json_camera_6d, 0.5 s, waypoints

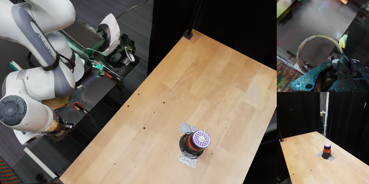R -312 149 740, -5 32 95, 99 14 0, 4. Camera 795, 0 -45 -89
{"arm": {"position": [-0.312, 0.149, 0.740], "rotation": [0.130, -0.937, 0.324, 0.991, 0.137, 0.001], "gripper": 0.004}}

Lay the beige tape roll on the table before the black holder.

{"arm": {"position": [-0.118, 0.110, 0.715], "rotation": [0.011, -0.946, 0.325, 0.997, 0.034, 0.067], "gripper": 0.001}}
